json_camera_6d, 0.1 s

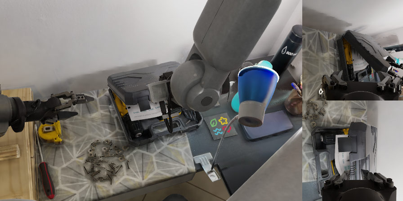R 35 -22 923, -17 4 99, -24 -97 0, 28. L -179 16 871, 70 -6 71, 62 -45 -64, 89. Camera 901, 11 -57 -81
{"right": {"position": [0.035, -0.022, 0.923], "rotation": [-0.956, 0.239, -0.169, -0.242, -0.970, -0.004], "gripper": 0.028}, "left": {"position": [-0.179, 0.016, 0.871], "rotation": [-0.358, -0.892, 0.277, 0.619, -0.449, -0.645], "gripper": 0.089}}

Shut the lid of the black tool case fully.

{"right": {"position": [0.036, 0.008, 0.935], "rotation": [-0.956, 0.254, -0.149, -0.256, -0.967, -0.007], "gripper": 0.027}, "left": {"position": [-0.179, 0.016, 0.871], "rotation": [-0.357, -0.892, 0.278, 0.619, -0.449, -0.645], "gripper": 0.089}}
